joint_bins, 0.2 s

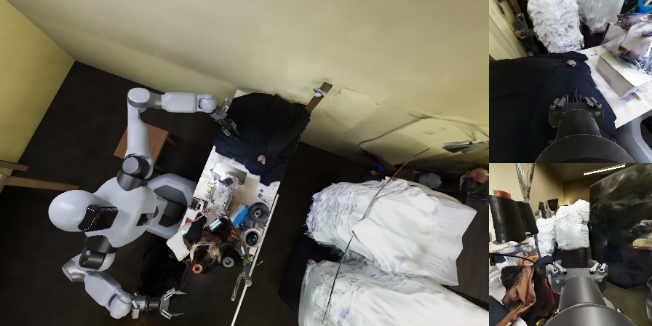R joints -98 62 72 134 41 -36 -28, 413 -331 242, 92 26 -29, 26 -97 -2, 90. L joints 141 -29 -92 -88 -50 13 45, 320 614 86, 63 -23 -74, -35 -93 -1, 38. Camera 532 215 1549, -7 17 -98, 94 35 0

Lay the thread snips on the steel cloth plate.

128 128 128 128 128 128 128 255 127 129 130 129 128 127 127 108
